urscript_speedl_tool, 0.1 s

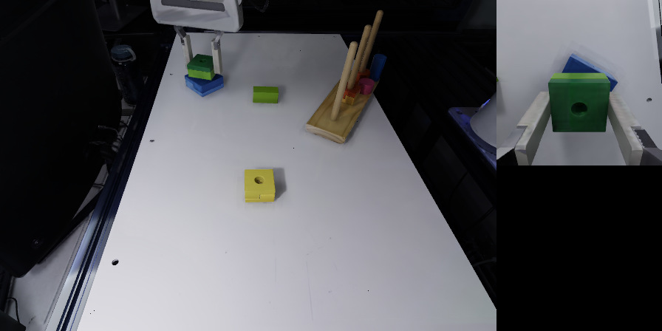R -103 355 665, 2 100 -1, -95 2 30, 59. Camera 412, 1 73 69, 100 -1 0

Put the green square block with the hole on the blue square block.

speedl(in_tool([0.001, -0.003, 0.023, 0.00, 0.00, 0.00]), a=5)
rq_move(196)
